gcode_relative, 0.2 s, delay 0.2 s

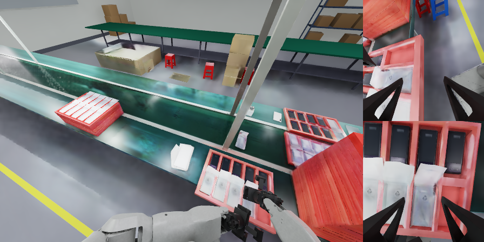R 341 -351 77, 38 -13 -91, -34 -94 0, 79. L 213 -288 48, -1 -74 -67, -83 38 -40, 88. Base. Camera 157 59 884, 69 0 -72, 0 -100 0

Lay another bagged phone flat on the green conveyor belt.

T1 G91 G1 X-0.4 Y-0.2 Z-0.8 A0.0 B0.0 C0.0 S80.1
T2 G91 G1 X-5.4 Y-1.4 Z-3.7 A-0.5 B0.1 C0.0 S89.0
